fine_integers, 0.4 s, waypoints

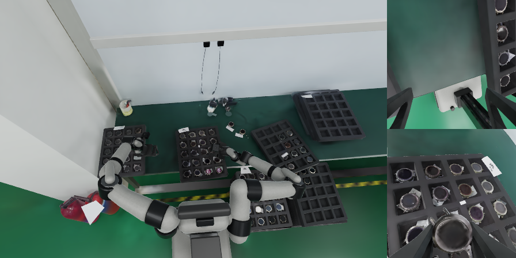R 408 -104 126, 38 74 -56, 92 -28 26, 39. L 414 262 148, 11 -35 -93, -19 -92 33, 80. Camera -90 33 1316, 49 -3 -87, -9 -100 -1
40769,-10382,12595,-18983,-16299,-12303,3896,41360,26228,14751,27720,-2355,2086,7983

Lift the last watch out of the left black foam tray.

38163,-25470,12126,-24164,-12758,-9762,2783,38827,33110,11161,30329,-487,2994,8010
